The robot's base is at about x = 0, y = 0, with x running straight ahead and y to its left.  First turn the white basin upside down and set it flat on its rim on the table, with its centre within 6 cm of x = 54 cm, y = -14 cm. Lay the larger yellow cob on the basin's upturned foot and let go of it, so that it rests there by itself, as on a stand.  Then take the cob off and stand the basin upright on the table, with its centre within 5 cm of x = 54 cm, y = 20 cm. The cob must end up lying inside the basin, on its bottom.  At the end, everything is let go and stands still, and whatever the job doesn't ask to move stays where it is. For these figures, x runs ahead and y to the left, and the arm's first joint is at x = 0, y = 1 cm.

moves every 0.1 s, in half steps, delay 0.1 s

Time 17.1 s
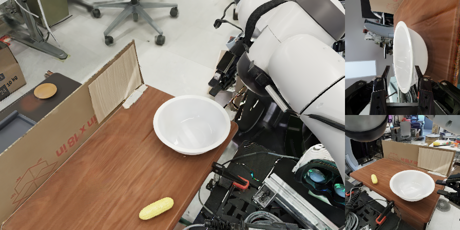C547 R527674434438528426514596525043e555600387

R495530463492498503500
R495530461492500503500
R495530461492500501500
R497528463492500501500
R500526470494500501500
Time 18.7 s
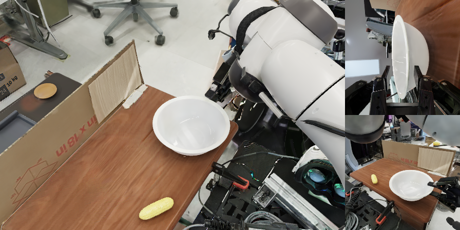C547 R525679428439524425512597521043e551602385

R501496504
hold
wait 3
R505504493496502497500
R512508484491506495500
R512508484491506495460
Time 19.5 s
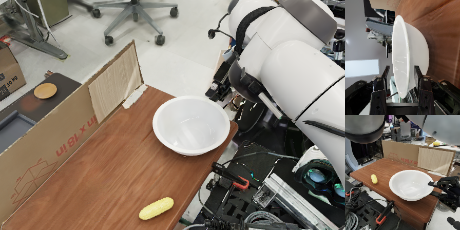C547 R525678428439524425512597521043e551602385

R510508485493506495460
R505504491495504495461
R501500492496502497472
R501498494496502497482
R499498494496502497493
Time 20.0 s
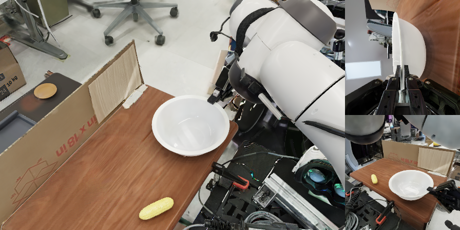C547 R526680427437523425513597518007e550602385

R501498494498502498493
R501498496498500498493
R500496498
R500496500
R500496500
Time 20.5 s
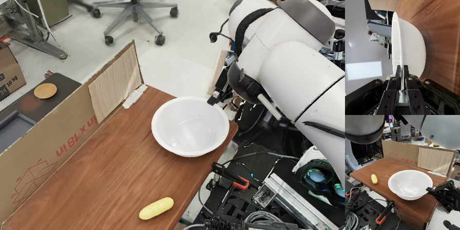C547 R526680426437522426514597517007e550602384

R502496500
R500462502
R495428503503500496494
R488392502507502493494
R480368501512506489494
R469374494521512481494
